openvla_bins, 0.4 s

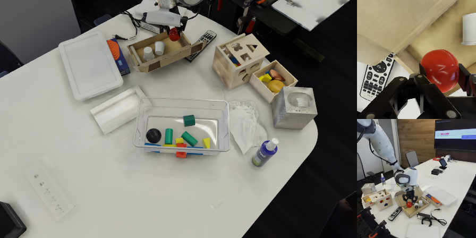R -18 -374 1150, 14 43 89, -95 -20 25, 46. Camera 941, 0 -46 -89

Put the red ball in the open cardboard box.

127 128 128 128 129 128 17
